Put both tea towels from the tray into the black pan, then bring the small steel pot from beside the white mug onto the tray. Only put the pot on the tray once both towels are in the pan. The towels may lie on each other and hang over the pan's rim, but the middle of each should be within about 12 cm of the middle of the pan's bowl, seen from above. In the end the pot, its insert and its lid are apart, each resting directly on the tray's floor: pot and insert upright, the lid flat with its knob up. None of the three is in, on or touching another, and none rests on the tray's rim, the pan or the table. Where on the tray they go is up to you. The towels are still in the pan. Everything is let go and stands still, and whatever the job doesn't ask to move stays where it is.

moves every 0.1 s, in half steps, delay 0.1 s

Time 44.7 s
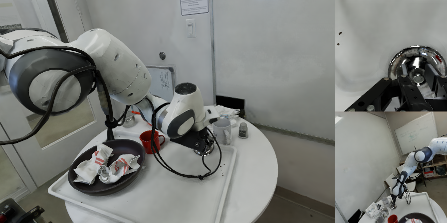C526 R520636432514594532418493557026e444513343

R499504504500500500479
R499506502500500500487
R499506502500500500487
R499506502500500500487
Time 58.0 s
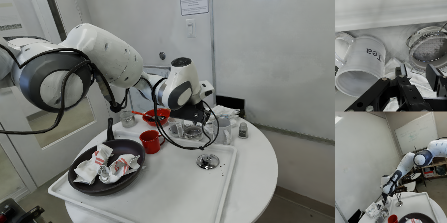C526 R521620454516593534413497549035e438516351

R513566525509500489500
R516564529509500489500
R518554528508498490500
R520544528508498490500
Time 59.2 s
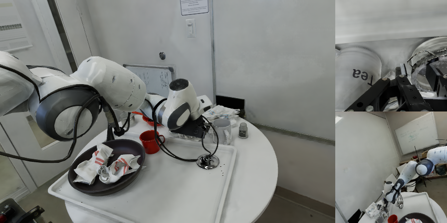C526 R522635458521589540413498550033e436532353

R511508511503500495469
R511510509503500495478
R511508509503500495487
R510508506501500496488
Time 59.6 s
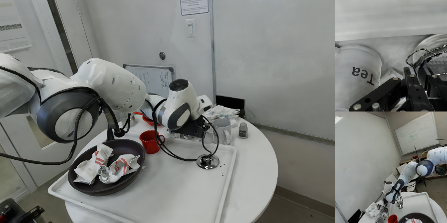C526 R522635459522588541413499550012e436534353

R509508504501500498488
R506508500
R503508497
R502508493
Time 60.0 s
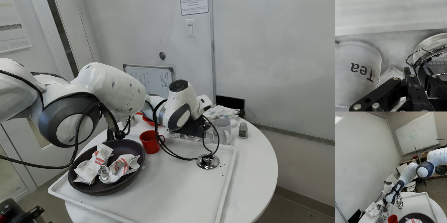C526 R523635460524588542413500549012e435536354

R500508492
R501496489
R501482487
R502466485
R504450482
R507432479
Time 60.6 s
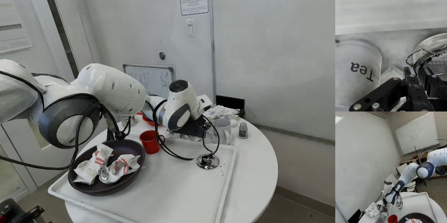C526 R523635460524587542413500550012e435536353

R508414477
R508410477
R504416478
R499434480
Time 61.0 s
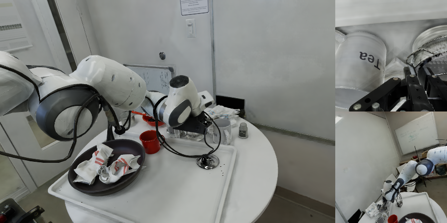C526 R525630459525587543413500550012e437531353

R495450481
R493460483
R494464485
R492466488
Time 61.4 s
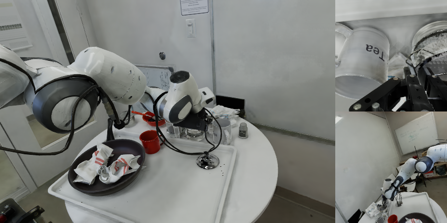C526 R526626458525587542413500550012e438527352

R487474491
R480488495
R477502498
R479514498
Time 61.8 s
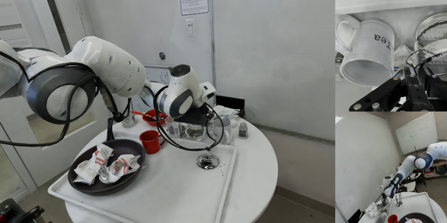C526 R527620457525587542413500550012e438521351

R485516500
R494512502
R501504504
R503500505
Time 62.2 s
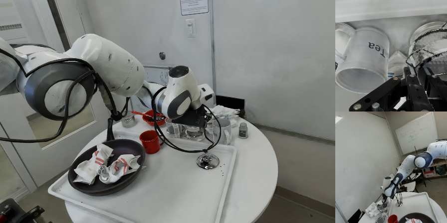C526 R524622456523588541413500549012e438520351

R506498507
R505500505
R505500505
R505500505
R505500503
R505502503
R503504503
R502504501
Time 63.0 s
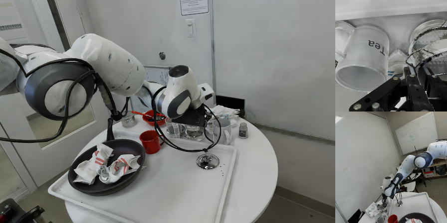C526 R524622457523588542413500549012e438520351

R502506501
R501504502
hold
hold
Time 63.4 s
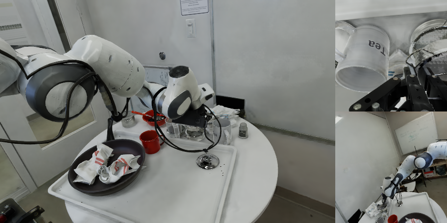C526 R525622457523588542413500550012e438521351

hold
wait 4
R495500481
R490500463
R482498424
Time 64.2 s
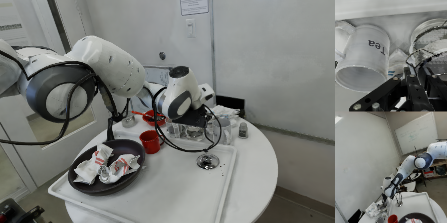C526 R525623457524588542413500550012e439520350

R470494390
R458490354498500501490
R443484329496500501490
R431482314494502502490
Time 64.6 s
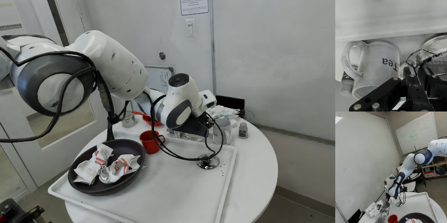C526 R525625445526587543415499552012e442514346

R419480308494502502490
R415478308494502502490
R413478308494502502490
R413478310494502502490
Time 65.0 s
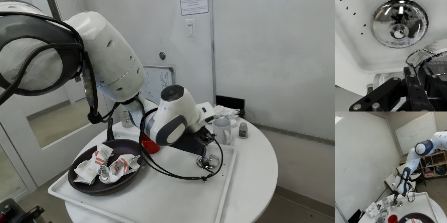C526 R521626421527587542418499557012e445500335

R414478312494502502490
R419478325
R423478338496500499490
R433490369
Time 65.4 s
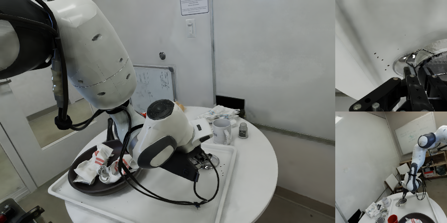C526 R514627396528588539420499560012e446491323

R440502394498498499490
R451516434
R463526464
R473526485499494498490
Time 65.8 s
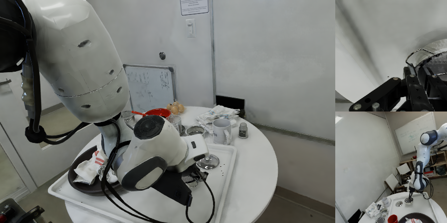C526 R508630382528588538421499562012e448488316

R481526493499494496490
R488524493499494496490
R494522493498494494490
R498514494498494494490
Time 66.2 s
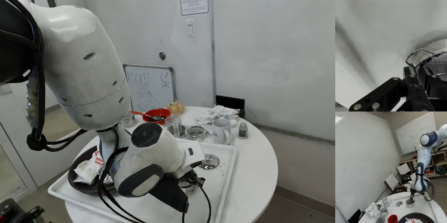C526 R505634381527588538421498562012e449491316

R500510492498494494490
R497510490499494496522
R495510491497494497522
R495510491497496497521
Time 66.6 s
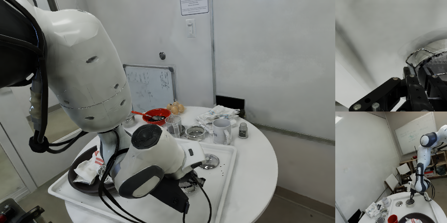C526 R506634381528588539421498562017e449492316

R495506491497496497512
R498500492499496496500
R499498496
R498496499
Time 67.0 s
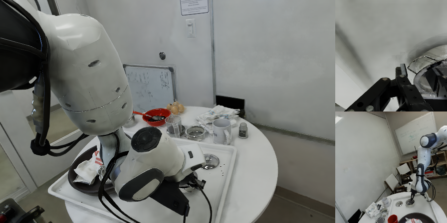C526 R506636380528588538420499560034e449492316

R498496499
R496496499
R496498499
R495498497
R495498497
R496498499
R498498499
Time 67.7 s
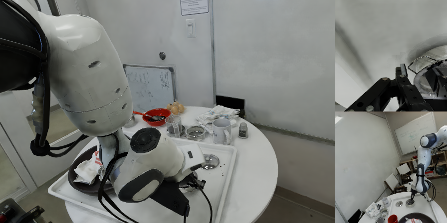C526 R505636380528588539420500560034e449492316

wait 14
R501482502
R501466504
R504436522498502501506
R505414542499504502506
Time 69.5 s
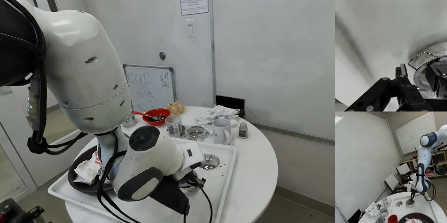C526 R506633380529587539420500560035e448490317

R510426591495512505500
R513446633492520508500
R520472667491526511500
R528490687490528509500
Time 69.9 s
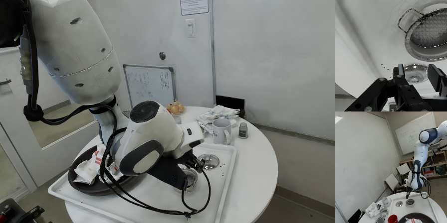C526 R508623391530589535423501564040e441483325

R537500691492528508500
R548510686491528506500
R556522676491528506500
R558532669491526505500
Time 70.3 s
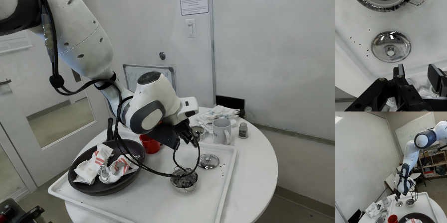C526 R509617418529592527432500573040e429485347

R556538655492524502500
R550540646492522502500
R542542625494518502500
R537540612496514501500
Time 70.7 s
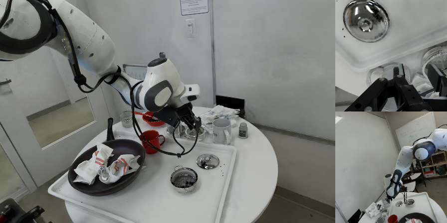C526 R515617439530593519441502581040e423497359

R530540587498510501500
R525538568498508501500
R517538547
R509534533
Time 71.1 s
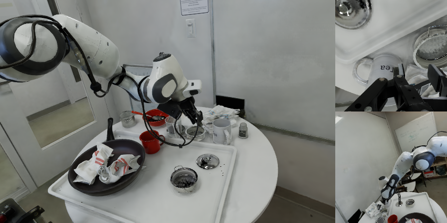C526 R519618449530594516446503584040e423509363

R502532522
R498530517
R497530513
R497528511
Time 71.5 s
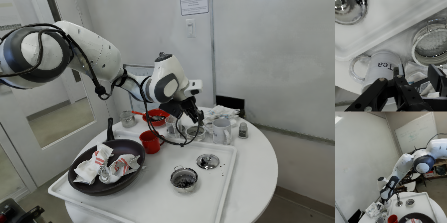C526 R520618451531594516446503584040e423513364

R497524511
R499514513
R501504510
R502494508
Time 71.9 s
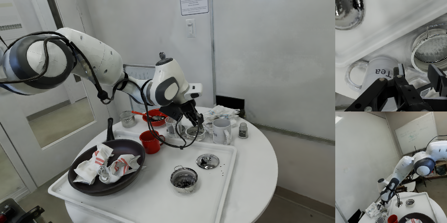C526 R519623452530594515446504584040e424517364

R501492502
R499492498
R499496496
R497498495
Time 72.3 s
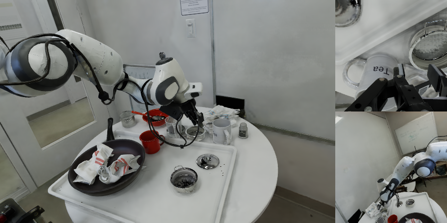C526 R520622453531594516446503584040e424518365

R497498495
R497498497
R497498497
R497498497
R497498497
R497498497
R497498497
R497498497
R499512498502500499500
R502526501505500497500
R506542507508498492500
R510554514513498488500
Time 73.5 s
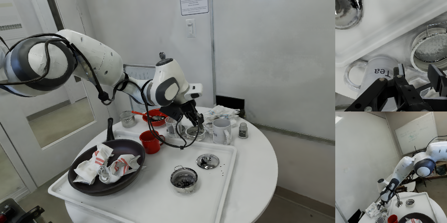C526 R520623452531594516447503585040e424518365

R511560518513498488500
R512562520514498490500
R512554520512500491500
R515544523512500491500
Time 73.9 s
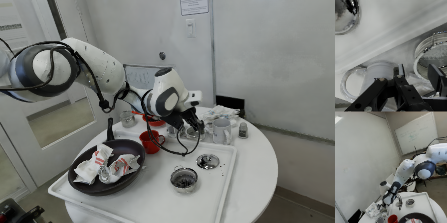C526 R520631452534592519447503584040e424522365

R517536526512498492500
R519534526512498491500
R521532525512498491500
R523534523512498492500
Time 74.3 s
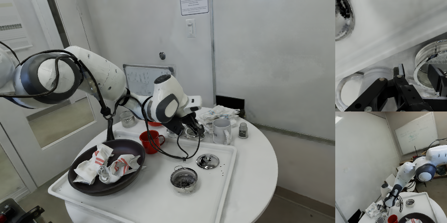C526 R520635452536591520447502584040e424526365

R520526521511498493500
R518520520509500494500
R516512521509500495460
R513508519509498495460
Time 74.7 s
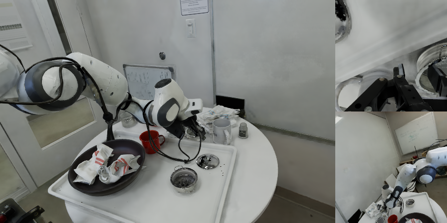C526 R521637453537590522447502585038e424530364

R513508517507498496464
R512508515507498496473
R510508516507498496482
R507504517505498497490
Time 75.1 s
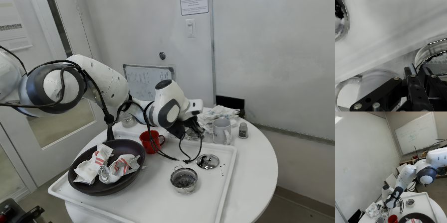C526 R522638453538590523447501585010e425531364

R501504512504498499491
R498504509502500499491
R495504505
R494504502
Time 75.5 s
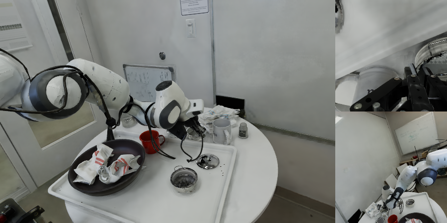C526 R524638455539589525446500584010e425534363

R494504500
R495504497
R497490495
R498478494
R502460491
R503442489
R506422484
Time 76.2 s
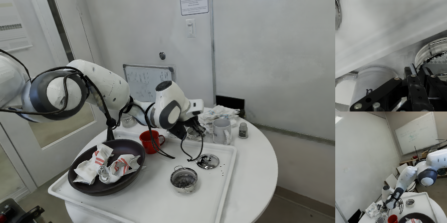C526 R524637456540588525446500584010e425533363

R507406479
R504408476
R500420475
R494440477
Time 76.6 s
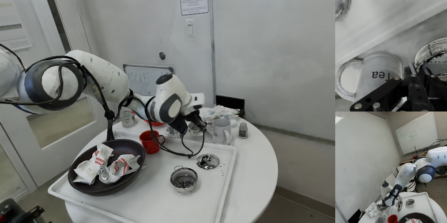C526 R526630455540588526447499585010e425528363

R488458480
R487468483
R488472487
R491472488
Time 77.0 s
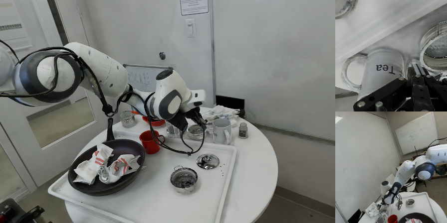C526 R526627454540588525448499585000e425524364

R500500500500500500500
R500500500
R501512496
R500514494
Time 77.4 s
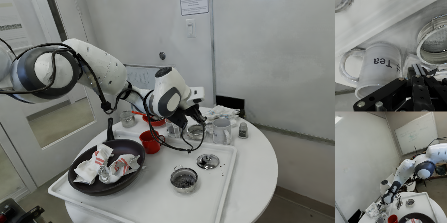C526 R526624455540588526446499584000e425522364

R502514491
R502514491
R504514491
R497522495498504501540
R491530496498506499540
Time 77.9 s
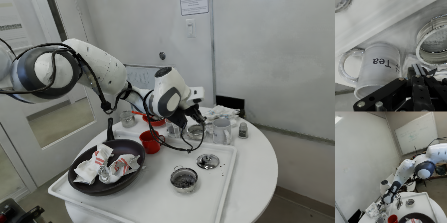C526 R525624456540588527446499584002e425522364

R484538500495510497536
R480542503495512495528
R487542506494512493519
R495540505496510493511
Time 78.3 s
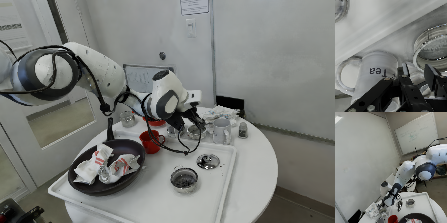C526 R522628456540588524449500586034e423524365

R507538504500508492500
R517536502502506493500
R523534502502504493500
R524530504504502491500
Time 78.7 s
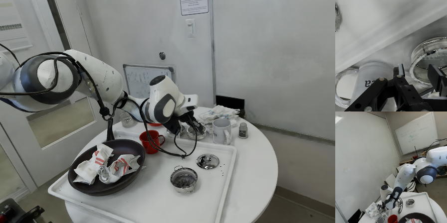C526 R521633456542588522451501587040e422528366

R524528506504502491500
R522528506506502492500
R522526506506502492500
R522526506506502492500
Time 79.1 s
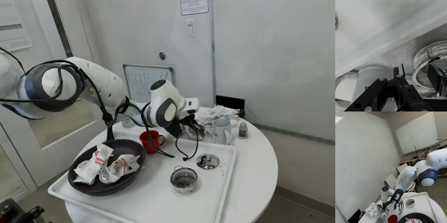C526 R522636456544587523451501587040e422533365

R521526507506502492500
R521526507504502493500
R516520506504502493500
R514514505502502493500
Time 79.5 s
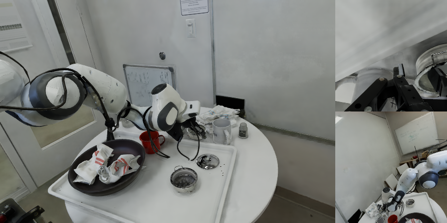C526 R523639457545586525452500588040e423537364

R514510505503502495500
R512506505
R511504503501502496460
R511506501501502496460
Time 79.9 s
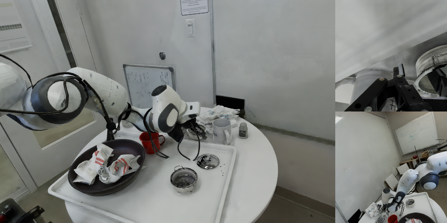C526 R524640457546585526452500588037e423540364

R508508500501500496464
R504508499499500498473
R502504499499500498482
R502502499500500500489
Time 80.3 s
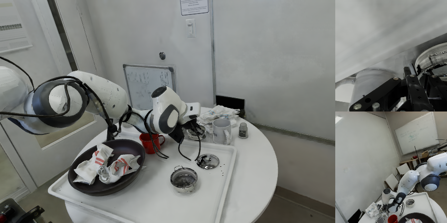C526 R525640458547584526452500588012e423542363

R501502498500500500489
R501502496498500501489
R499502496
R499502496
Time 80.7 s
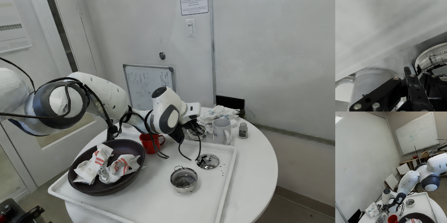C526 R525640458548584526452500588011e423542363

R499502496
R499502496
R499502496
R499502496
R499502496
R499502496
R499502496
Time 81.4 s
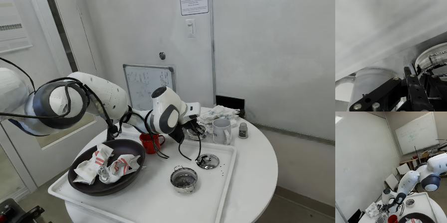C526 R525640458548584526452500588011e423542363

R499502496
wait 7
R498492494
R498482492
R497472490
R495462491
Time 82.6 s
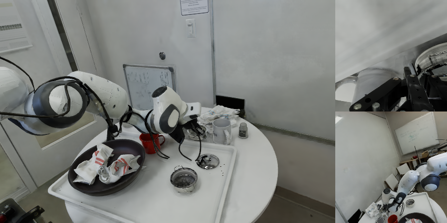C526 R526640456547585525453501588011e423541363

R492450494
R489436497
R486426495506496498490
R486420493506496498490
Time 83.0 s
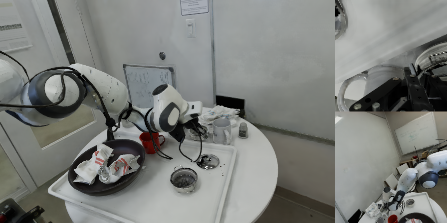C526 R526637453547585523454502589011e423535364

R484426494506496500490
R482434496504496501490
R482450503504494501490
R484460509506494498490
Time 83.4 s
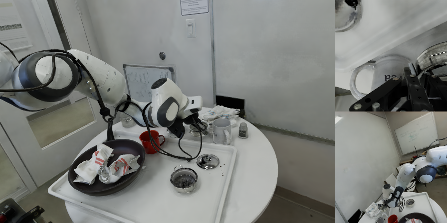C526 R527631450547585522454502589011e422526366

R485470512506494498490
R488472516507496496490
R490472517507496496490
R493470519507496496490
